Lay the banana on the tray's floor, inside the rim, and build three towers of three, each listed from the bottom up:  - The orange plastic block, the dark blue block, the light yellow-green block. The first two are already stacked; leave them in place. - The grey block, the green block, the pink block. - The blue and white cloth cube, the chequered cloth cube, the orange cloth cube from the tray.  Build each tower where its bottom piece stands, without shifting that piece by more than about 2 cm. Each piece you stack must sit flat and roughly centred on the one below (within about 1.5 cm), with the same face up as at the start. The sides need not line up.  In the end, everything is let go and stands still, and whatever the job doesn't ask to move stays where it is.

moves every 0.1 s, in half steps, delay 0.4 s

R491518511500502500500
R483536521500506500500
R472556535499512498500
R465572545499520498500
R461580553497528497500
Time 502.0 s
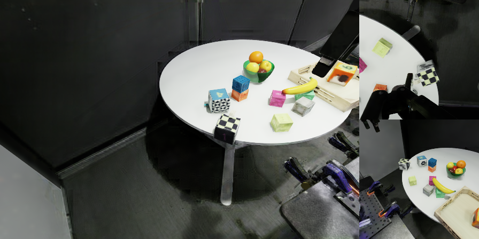C545 R570553321492599508421499439088e663462239

R459582555497534497500
R457580556497540497500
R454576557496544495500
R452574559496548495500
R450574560495552495500
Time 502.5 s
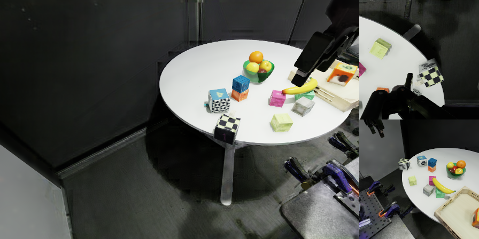C545 R565564327493599508415498448088e654458247

R450576560495554497500
R450576560495556497500
R450578558493556498500
R450578558494556500500
R448578558494554500500
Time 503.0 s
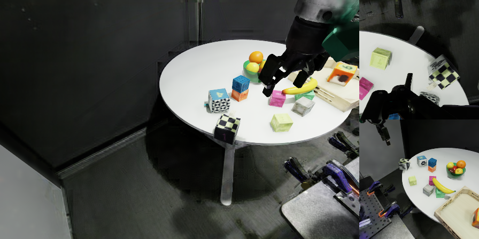C545 R559577336498600506403499475088e639454262

R448580558494554500500
R447580556494552502500
R447580556494550502500
R450580558494544502500
R452580559496540501500
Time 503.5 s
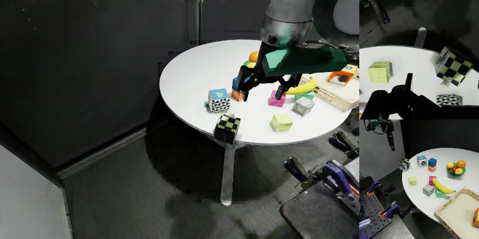C545 R552591345501600503400501509088e628456282

R452582557498534501500
R454580550498528501500
R461562538501518502500
R469556530501512502500
R476550525502508501500
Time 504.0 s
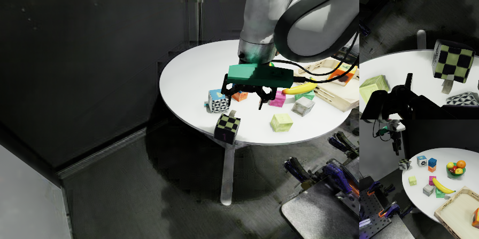C545 R545604354501600499406501535088e620463301

R481544522504506499500
R483540519
R486528516
R489524513
R491520513
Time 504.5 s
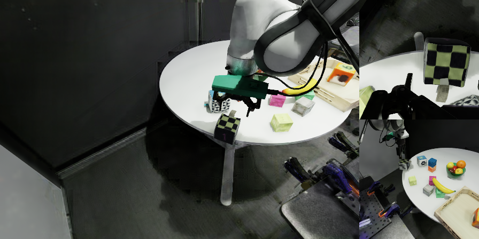C545 R541615358500600497410501543088e615470311

R494520510
R494520510
R494522510
R494520510
R496514509
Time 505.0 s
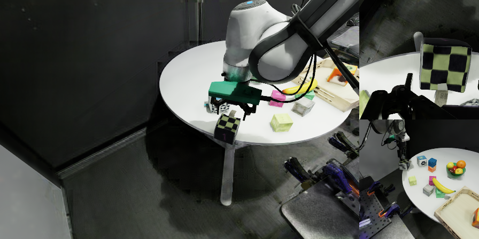C545 R540620359500600497410502543088e612473314

R496508509
R496504509
R496500509
R496500507
R495500505
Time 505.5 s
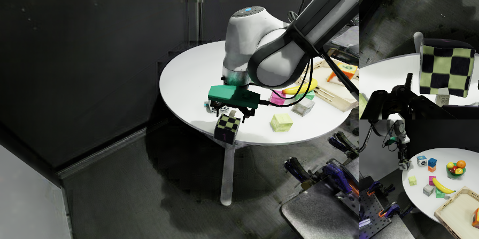C545 R540623359500600497410502543088e611475315

R497500503
hold
hold
hold
hold
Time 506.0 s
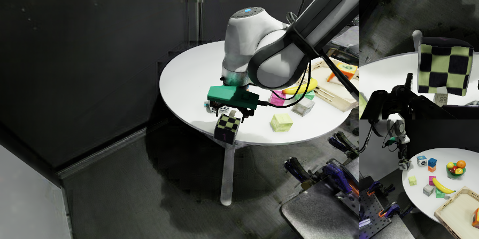C545 R539623360500600499410501544088e610475315

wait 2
R498504501
R496508501
R496514501
R498520501
R498516501
R498516501
R498516501
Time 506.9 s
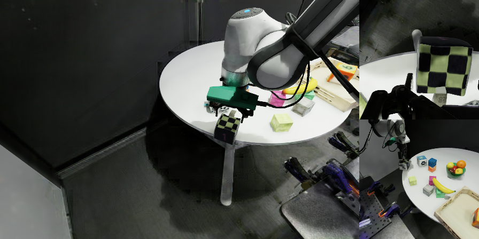C545 R539623360500600499410501544088e610476315

R498512501
R498514501
R498516501
R500512500
R500514500
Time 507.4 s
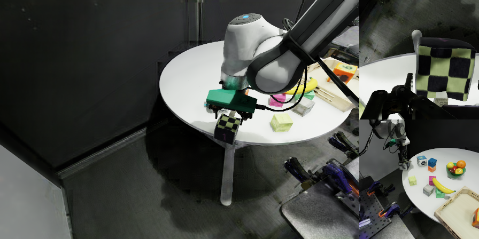C545 R539627360500600499410501544088e609478317

R500516500
R498512501
R498514501
R498516501
R498512501
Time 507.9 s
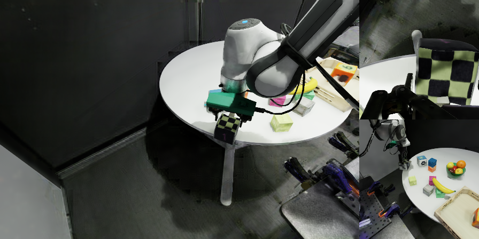C545 R539629360500600499410501544088e608479318

R498514501
R498516501
R501512502
R501508502
R501504502
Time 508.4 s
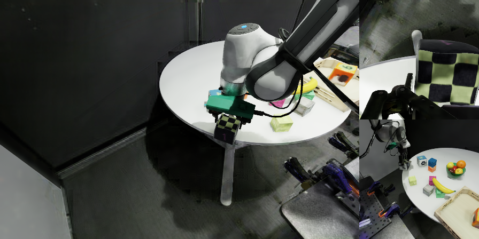C545 R539632360500600499410501544088e606481319

hold
hold
hold
hold
R499500498500500500460
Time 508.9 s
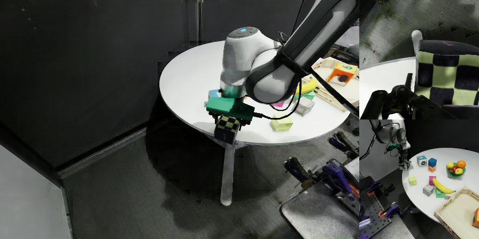C545 R539633360500600499410501544088e606482319

R500500500500500500460
R500500500500500500460
R500500500500500500460
R500500500500500500460
R500500500500500500460
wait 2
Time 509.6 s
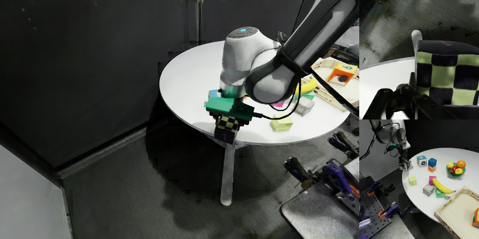C545 R539633360500600499410501544080e606482319

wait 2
R500478500
R500458500
R501422512
R502388520
R506376536498492499490
R510376549496484499490
R514396558493474498490
R514418563493468498490
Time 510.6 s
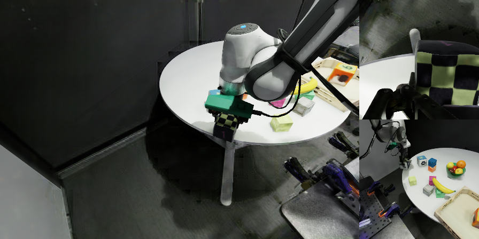C545 R537628363500600501410499544080e607479318

R510438566491460498490
R504450567491456498490
R499458571490454501490
R494468574490454501490
R491478577490456501490
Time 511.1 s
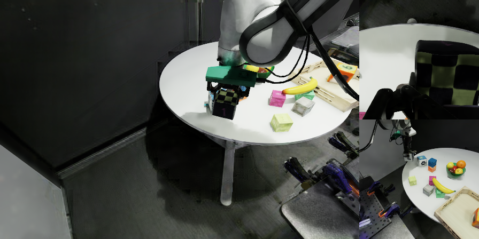C545 R538610376501600503405500531080e613474316

R490486576488460501490
R490492555488470501490
R491500548490478501490
R491506540490482503490
R489506536490484503490
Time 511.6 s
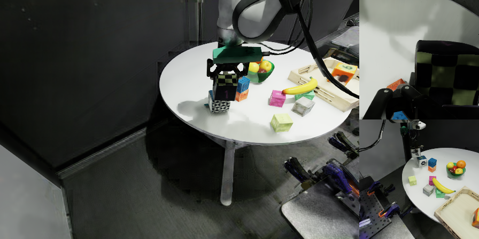C545 R539604391502600504400501506080e615477320

R493506533492486502490
R496504524492488500490
R498506515492492500490
R500510508492492500490
R502512506494494500490
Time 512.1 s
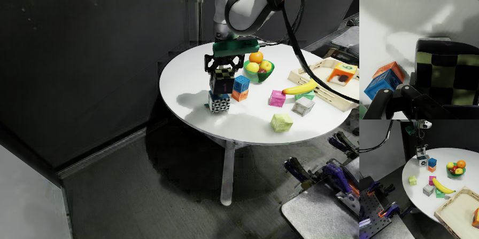C545 R538605400501600502400501496080e614482325

R504514505494494500490
R504514507494494500490
R504512507494494500490
R505506505496494499490
R505502505496494499490
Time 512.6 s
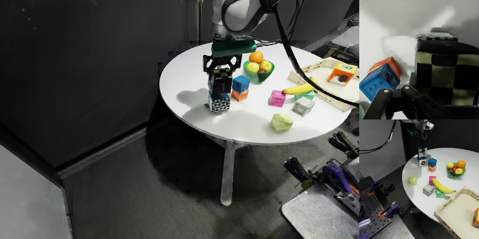C545 R537607403501600501400501494080e613485328

R507498502496494499490
R506494500496496501490
R506494500496496501490
R508494500496496499490
R506494498496496499490
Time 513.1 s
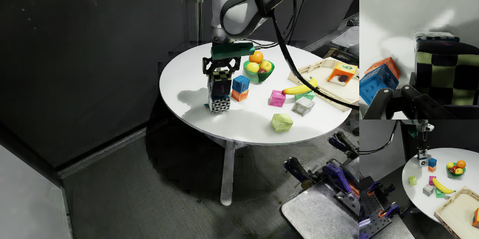C545 R537609404501600501400501494080e613487329

R503496497
R498498494
R496498493
R496500495
R497500497
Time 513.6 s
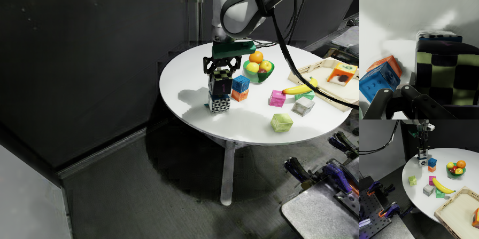C545 R538609404502600500400502492080e613487329

hold
hold
hold
R499508498
R499516498
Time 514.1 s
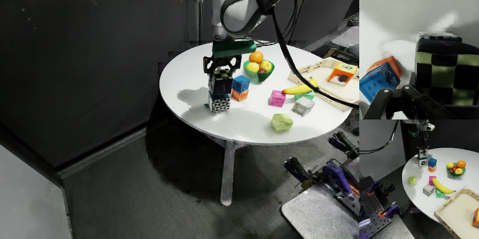C545 R538608404501600499400501492080e613487329

R500520500
R498520501
R497518505
R497514505
R496510507
R496508507
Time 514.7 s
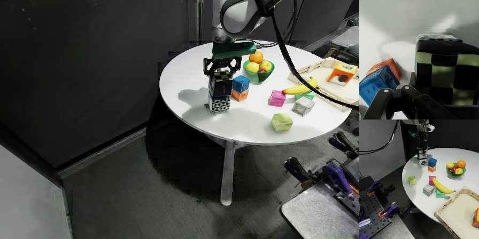C545 R538610403502600498400502492080e613488330

R496508509
R496508509
R496506507505500503514
R496504509505500503508
R496504509505500503508
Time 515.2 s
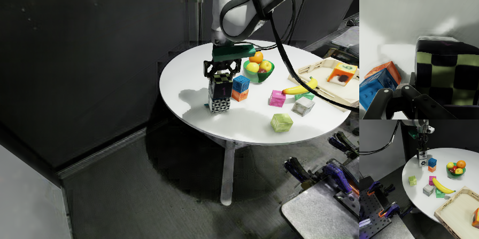C545 R538612403502600497400502492080e613489331

R498504507505500503505
R498504507
R500504506
R503504503
R504502501
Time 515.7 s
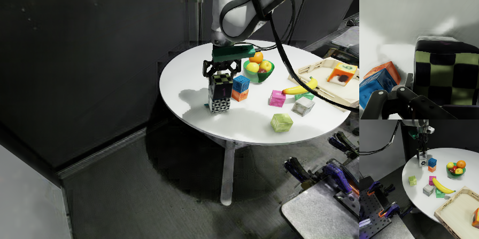C545 R537612403501600497400501492088e613489331

R503500497
R503500497
R501498498
R501472498
R502446499
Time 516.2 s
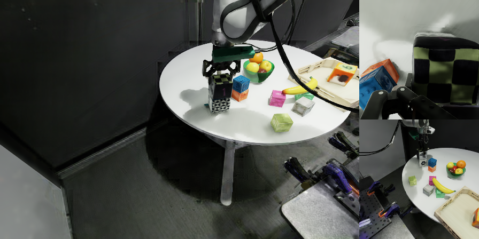C545 R537613404500600499400500492088e613489331

R510412499501494498500
R519384495499492498500
R545388489497476497500
R568404485495464497500
R592436480495454497500
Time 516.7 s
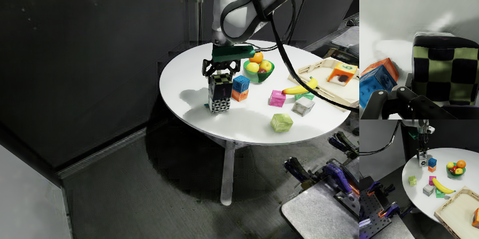C545 R537610405499600500400499491088e614487330

R604460479493450498500
R608480476493448498500
R606488476494446500500
R600494478496444501500
R596496479497444503500
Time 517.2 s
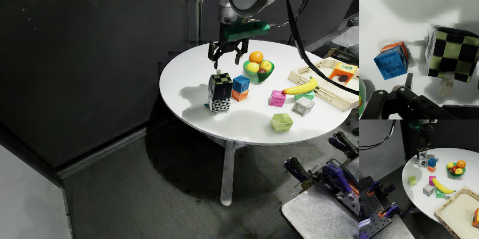C545 R547595407501600502405501470088e620479325

R595498482499444502500
R593500482499444502500
R593500482499444502500
R591498485499444502500
R590498487499446502500
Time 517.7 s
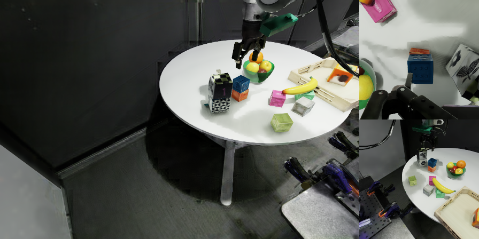C545 R566596406502600500421502439088e629473322

R590498487499446504500
R588498488499444504500
R588498488501444504500
R588498490501444504500
R587498490501444502500
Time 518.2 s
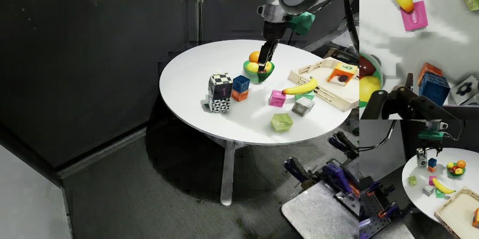C545 R585599405503600500447501415088e636470319

R587498492501444502500
R585498493501444502500
R586498495501444504500
R586498496501444504500
R586498496503444503500
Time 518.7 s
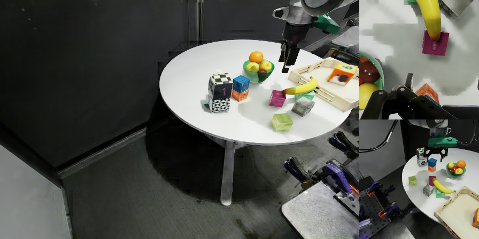C545 R604601405502600500480500402088e643468317

R581498498502448501500
R556494499502460501500
R546496500502466501500
R537498500502468501500
R534500501502470501500
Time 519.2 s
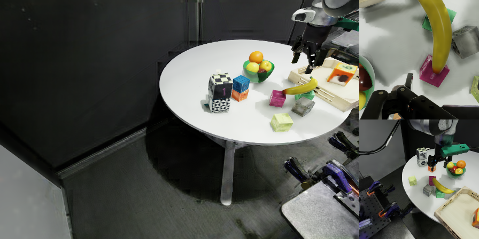C545 R622604404501600500515499401088e649467316

R532500501502474501500
R524498504502480499500
R514502506504484499500
R508506506504488499500
R504510507502490501500
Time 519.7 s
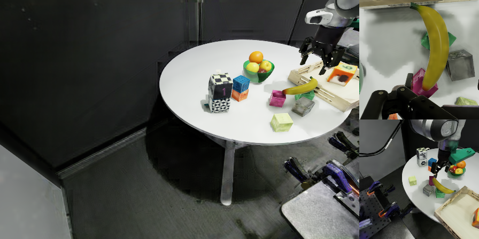C545 R631606404500600499533499406088e653467315

R504514507502490501500
R507516510502490501500
R508516512502492501500
R506512513502494501500
R504508513
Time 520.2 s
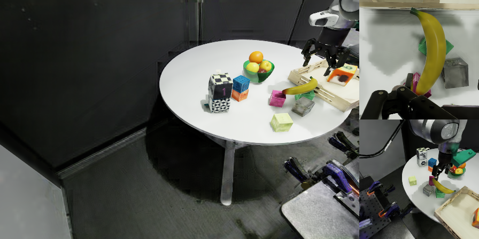C545 R633607403501600500540499408088e654467315

R501502512
R499500513
R501500512
R499500513
R498500509
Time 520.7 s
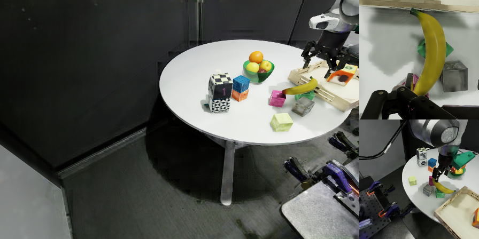C545 R634609403501600500543499410088e655468316

R496500507
R495500505
R497500503
hold
hold
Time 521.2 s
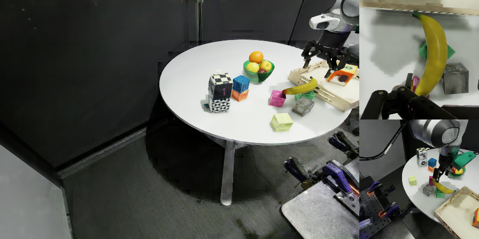C545 R634609404501600501543501410088e656468316

hold
hold
R502518499500500500484
R504536499500500500484
R504560501500502500486
R504578501
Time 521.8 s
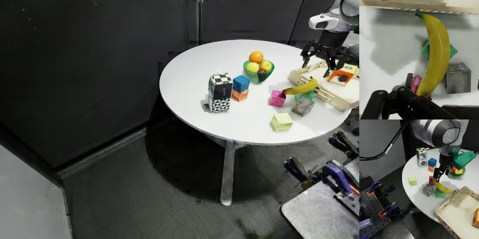C545 R634609405500600501544501410088e656469317

R503584503
R499580504
R496568507
R496556507
R498542509
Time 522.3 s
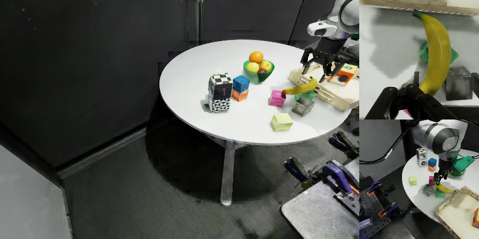C545 R635618404500600501545501410071e658472321

R498530509
R500518506501502496460
R502510506501502496460
R502504506501504496460
R503502503501504496460
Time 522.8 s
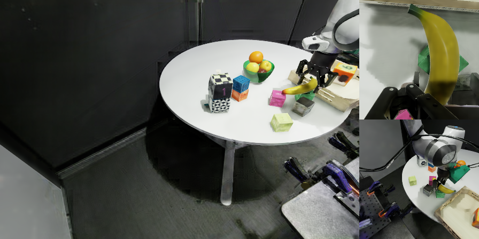C545 R634628404499600500544501410071e659478327

R503502503501504496460
R502502501501504496461
R502502501501502496464
R502500501501502498464
R502498499502500499464
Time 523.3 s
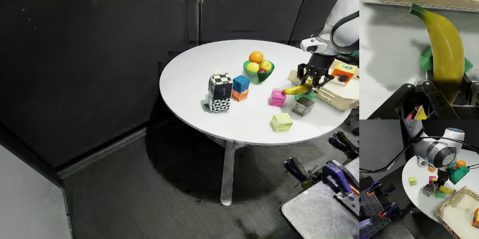C545 R634629404499600500544501410036e659479329

hold
hold
hold
hold
R506478500502502499490
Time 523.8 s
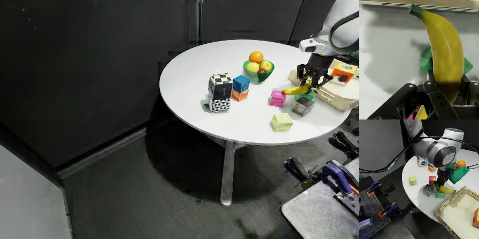C545 R634629405500600501544500410035e658479328

R508456500
R530434504500512500490
R552416502500524500490
R572414496496534501490
R581418492494540502490
R582428487494546502490
R579436486494550502490
R577444487495552504490
R580448488493554504490
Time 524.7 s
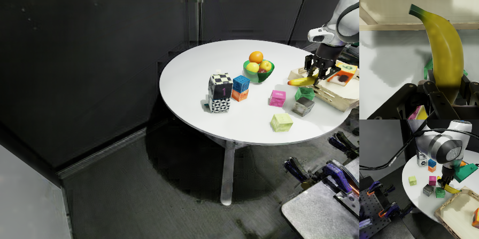C545 R644619409501600503531503405035e659475324

R585454491493556504490
R586460495493558504490
R584482497495556504490
R579502499495554505490
R557536496495552505490
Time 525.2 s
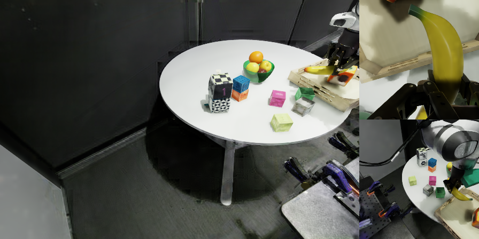C545 R660610410502600503500503400036e661471318

R535564498494550508490
R511590501496546507490
R495600505498540507490
R486580508498528507490
R486570508497518505490
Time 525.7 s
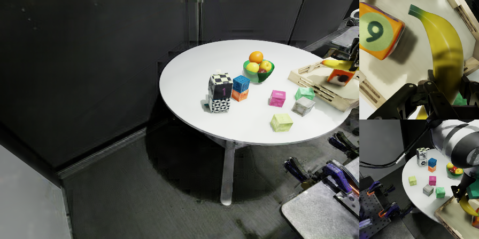C545 R676611410504600502467503406035e663472319

R490556509499510504490
R492550508499506502490
R493544506
R493534506
R495528505
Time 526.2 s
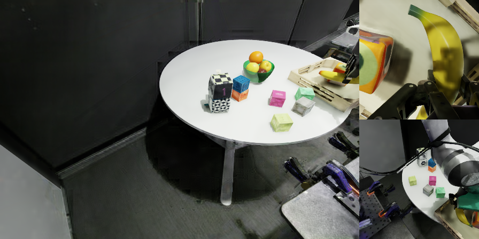C545 R676626410502600500451501413035e666479326

R495524505
R497524503
R497524503
R496526501
R496526501
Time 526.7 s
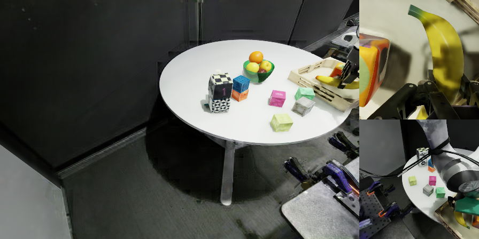C545 R676631410502600500450501413035e666483329

R494520502
R495514504
R495508504
R497504503
R496504501
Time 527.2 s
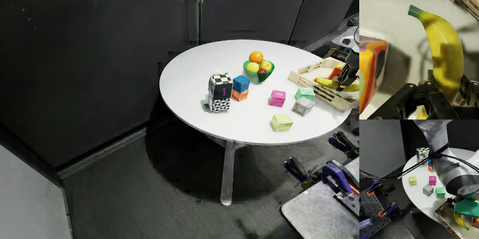C545 R676635410502600500450501413035e667485331

R496504501
R496504499
R498504499
hold
hold
hold
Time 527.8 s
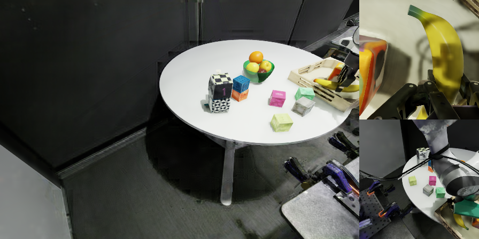C545 R675636410502600500450501414035e667486332

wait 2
R499508498
R498518499
R498524499
R500526500
R501524502
R501520504
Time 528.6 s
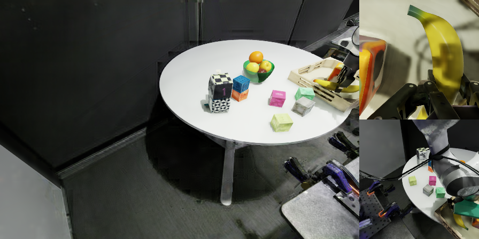C545 R675637410501600500450501414035e667487332

R502516506
R502512506
R502514506
R503516503
R503516503504500499516
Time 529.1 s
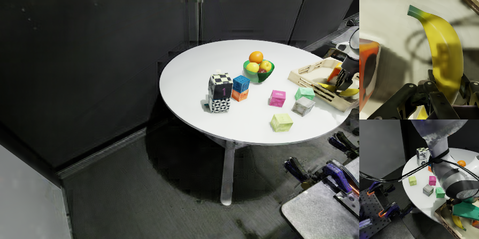C545 R675640410501600498450499414035e668489334

R503516503504500499516
R503516503504502499516
R501514504504502499511
R502508506
R502504506
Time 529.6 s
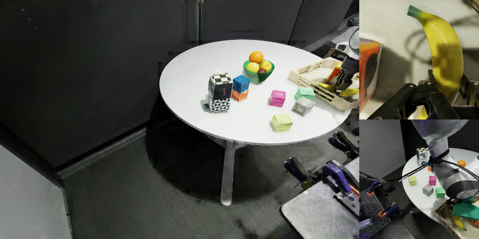C545 R675640410501600499450499413040e668489334

R501500504
hold
hold
hold
hold
